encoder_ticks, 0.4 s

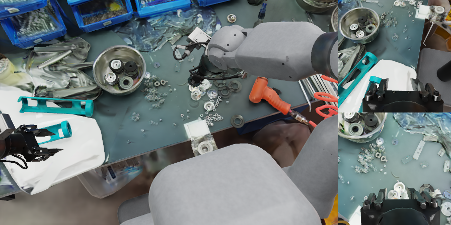R joints -93 -66 42 114 132 -28 -4, 452 -185 107, 21 14 -97, 57 -82 1, 44. L joints 64 38 -22 -115 -71 11 54, 356 256 187, 10 -46 -88, -97 -23 1, 49. Camera 59 27 1076, 30 -10 -95, -31 -95 0
988,1301,2524,3343,3553,1724,2000,44,2771,2477,1798,736,1241,2178,2661,49

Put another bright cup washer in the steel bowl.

945,1318,2420,3371,3534,1810,2014,44,2771,2477,1798,736,1241,2178,2661,50
